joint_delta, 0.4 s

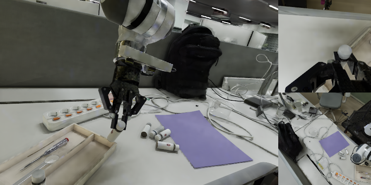R joints -7 21 20 -127 16 120 4, 401 169 131, -49 24 -84, 10 97 22, 22. Camera 75 327 366, 80 -49 -36, -45 -87 18

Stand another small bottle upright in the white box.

R529639507616674407757478
